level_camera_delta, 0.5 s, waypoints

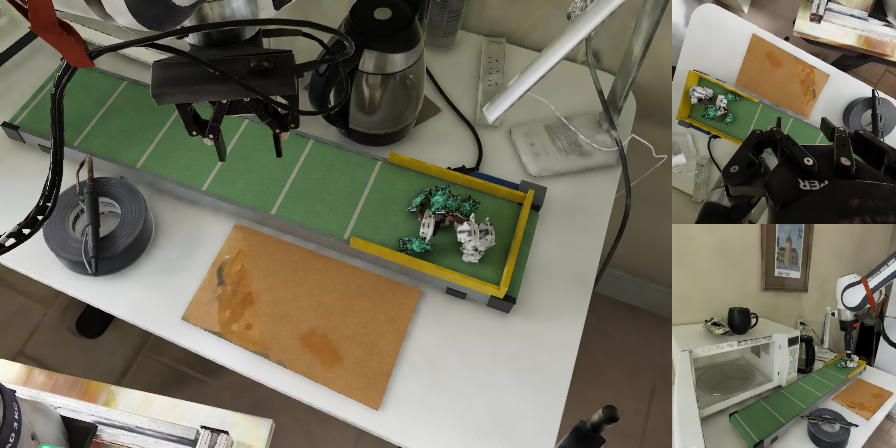R -102 580 464, 8 98 -18, -100 7 -4, 66. Camera 818, 0 85 53, 100 0 0

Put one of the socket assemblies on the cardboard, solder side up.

R708551481504492482499
